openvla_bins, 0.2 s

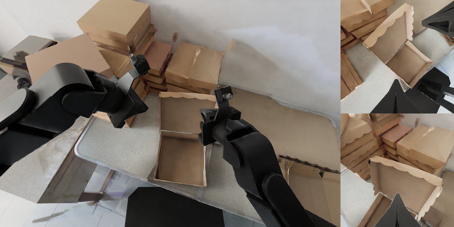R 91 -3 430, -35 -44 83, 93 -29 23, 0. L -67 -12 384, 53 17 83, 56 67 -49, 0. Base. Camera 692, 0 -50 -86

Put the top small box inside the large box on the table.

129 127 126 125 129 128 0 128 125 125 127 128 130 0 128 128 128
